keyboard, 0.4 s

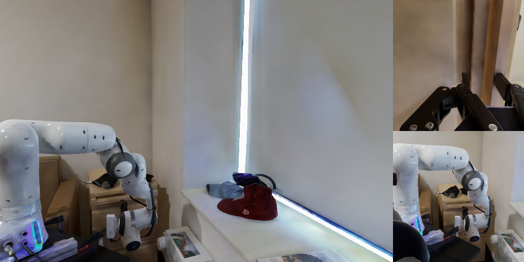R -426 608 1347, -42 -18 89, 8 -98 -16, 46. Camera 525, 0 12 99, 100 -2 0

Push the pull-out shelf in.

> a4 r5 w8
